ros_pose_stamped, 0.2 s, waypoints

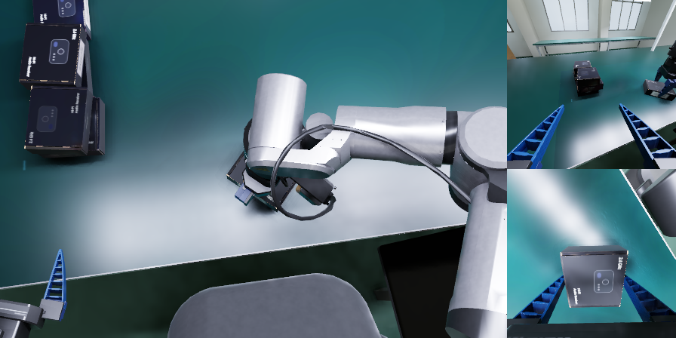R 348 -72 23, 0 0 -100, -74 67 0, 95. L 246 307 150, 93 -28 -25, -28 -96 1, 101. Camera 140 -20 1037, 21 -3 -98, -13 -99 0
right_pose: {position: {x: 0.3476, y: -0.0717, z: 0.0235}, orientation: {x: -0.407, y: 0.914, z: -0.001, w: 0.001}}
right_gripper: {position: 0.0947}
left_pose: {position: {x: 0.2463, y: 0.3071, z: 0.1501}, orientation: {x: 0.782, y: -0.111, z: 0.607, w: 0.090}}
left_gripper: {position: 0.1010}

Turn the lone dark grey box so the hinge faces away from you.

right_gripper: {position: 0.0863}
